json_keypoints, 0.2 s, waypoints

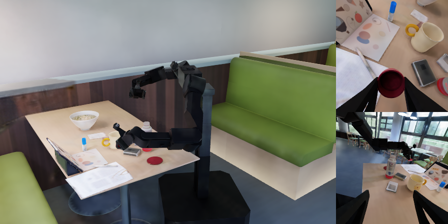R 443 -177 230, -12 99 -3, 98 13 17, 70. L 563 398 135, 49 -60 -63, -62 -75 23, 39. Base. Camera 478 1932 879, -11 -93 -34, -99 12 0
{"right": {"points": [457.8, -295.8, 233.1, 398.7, -182.5, 222.3, 487.0, -171.1, 237.6]}, "left": {"points": [504.2, 470.9, 210.3, 544.5, 376.3, 141.7, 581.4, 420.7, 127.8]}, "base": [0.0, 0.0, 0.000]}

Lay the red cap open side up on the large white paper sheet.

{"right": {"points": [447.0, -320.8, 231.2, 383.9, -209.1, 222.7, 474.5, -195.2, 233.2]}, "left": {"points": [502.2, 481.4, 208.2, 547.5, 402.7, 126.6, 573.8, 438.8, 119.0]}}
